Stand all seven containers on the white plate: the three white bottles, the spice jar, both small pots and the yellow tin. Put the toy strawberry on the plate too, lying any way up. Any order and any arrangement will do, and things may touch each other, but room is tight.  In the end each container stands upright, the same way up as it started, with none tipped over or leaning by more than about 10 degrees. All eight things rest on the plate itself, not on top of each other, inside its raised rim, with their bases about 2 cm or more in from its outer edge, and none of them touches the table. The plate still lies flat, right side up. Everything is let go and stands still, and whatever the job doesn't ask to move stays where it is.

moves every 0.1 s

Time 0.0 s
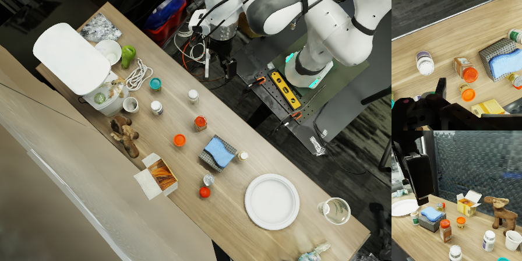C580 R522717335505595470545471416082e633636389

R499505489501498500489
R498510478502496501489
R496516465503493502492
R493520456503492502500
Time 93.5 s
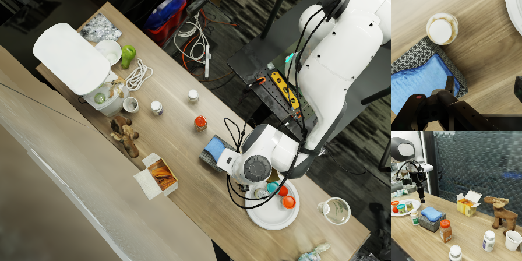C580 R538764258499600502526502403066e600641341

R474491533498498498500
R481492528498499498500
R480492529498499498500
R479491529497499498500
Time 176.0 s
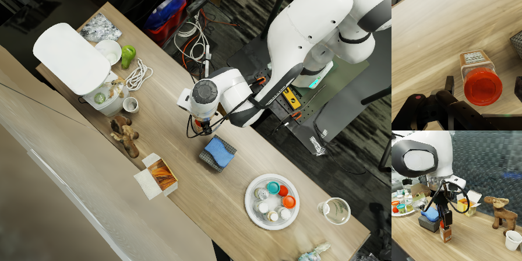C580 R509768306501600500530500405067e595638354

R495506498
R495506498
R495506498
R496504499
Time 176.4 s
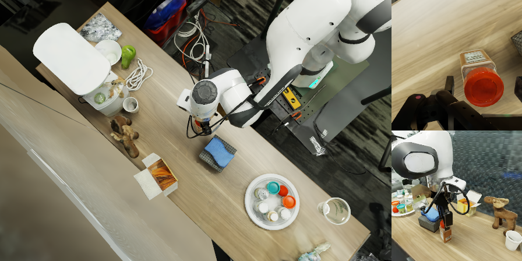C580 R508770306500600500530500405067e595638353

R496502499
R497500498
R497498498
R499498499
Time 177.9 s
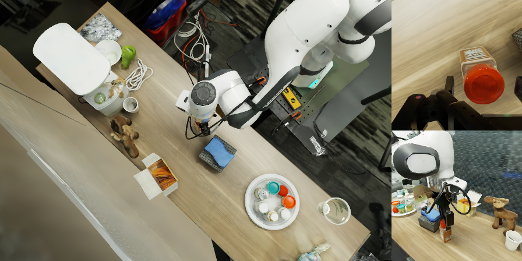C580 R507770306500600500530500405066e594639352

R501500501500500500460
R501500501500500500460
R501500500500500500460
R501500500500500500460
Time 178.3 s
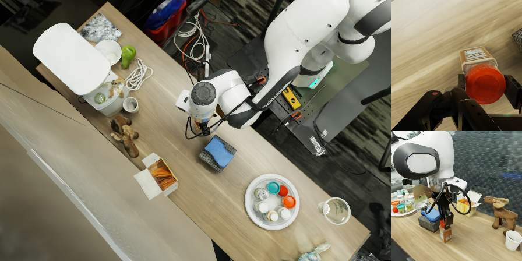C580 R507770306500600500530500405043e594639352

R501500500500500500460
R501500500500500500460
R501500500500500500460
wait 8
R501487500
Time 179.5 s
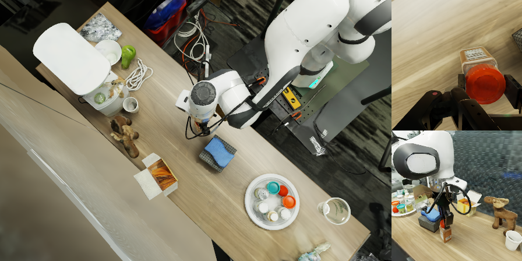C580 R507770306500600500530500405043e594639353

R501474500500498500490
R506452494500493500490
R509433488500488501490
R518428476500485502490
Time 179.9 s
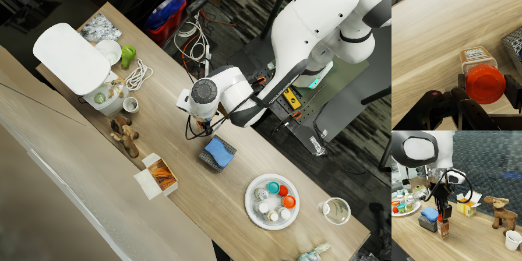C580 R510760303502600499536499407043e598637356

R527431466500483502490
R532449464501484502490
R531465465501486502490
R527477468502488502490
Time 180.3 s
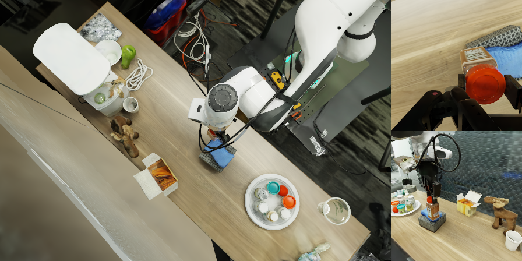C580 R521745292502600498550497413043e607634362

R516486479502491503490
R515486479502492503490
R516484476502491503490
R521481472502490502490
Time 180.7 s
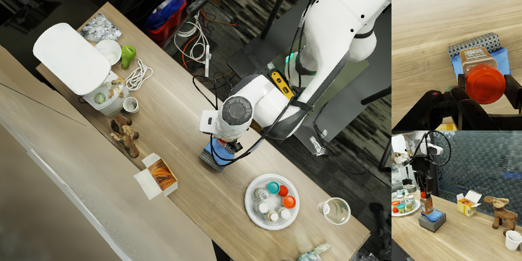C580 R529743284502600499558498418043e609634362

R515483477502492503490
R516482475501492503490
R516482474501492503490
R520480470501491502490
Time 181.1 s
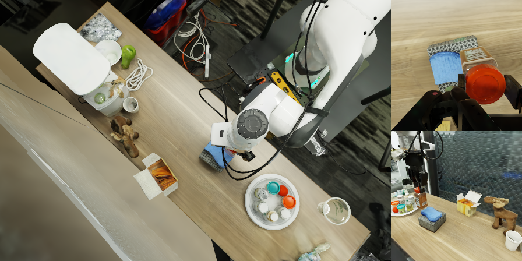C580 R536739276502600499565498424043e610634362

R515482475501492502490
R516482473501492502490
R517482471501492502490
R521481467501491502490
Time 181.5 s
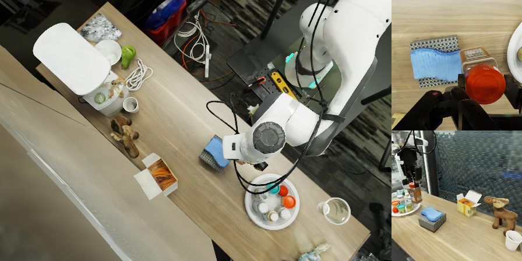C580 R544735268502600499571498430043e611634361

R515484473501492502490
R516485471501492502490
R517486469501492502490
R520485464501491502490
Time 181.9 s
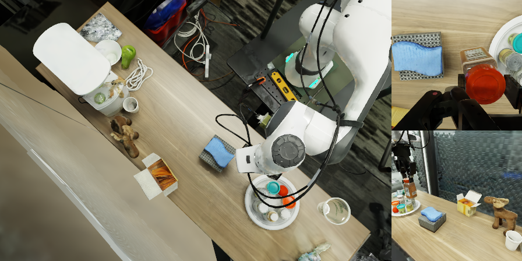C580 R552732261501600500577499436043e612634360

R514488469501492501490
R515490467501492501490
R516492464501492501490
R520493460500490501490
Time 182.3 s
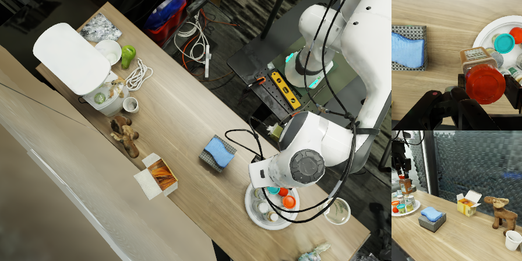C580 R560729252501600500582499443043e612634357

R515494466500492501490
R516500465501492501490
R517504464501491501490
R520508460501490501490
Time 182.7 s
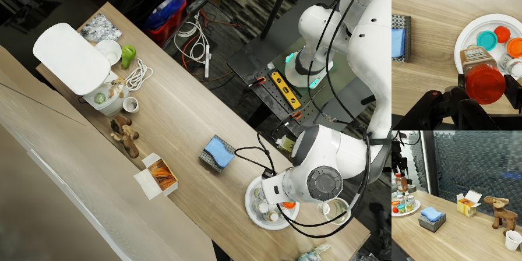C580 R567729244501600500587499450043e612635353

R514507466501492501490
R513514466500492501490
R511519467500492501490
R511523466499491501490
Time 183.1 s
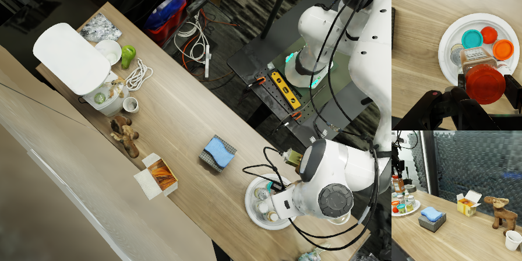C580 R575734238502600502591499458043e611637347

R509521467498492502490
R505521470498493502490
R501519475498494502490
R497517478498495503490
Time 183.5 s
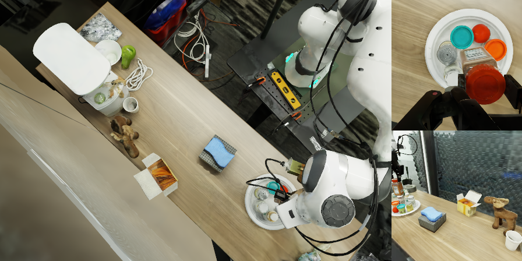C580 R579740233503600502593498464043e610638342

R495514480498495503490
R495512482498496503490
R494509483498496503490
R493508484498497503490
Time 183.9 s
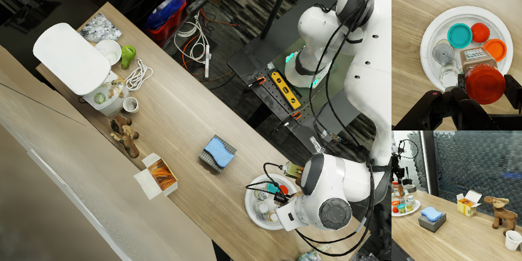C580 R580744231503600502594498466043e609639339

R493508485498497503490
R492508486498497504490
R492508486497497504490
R493506487497497504490
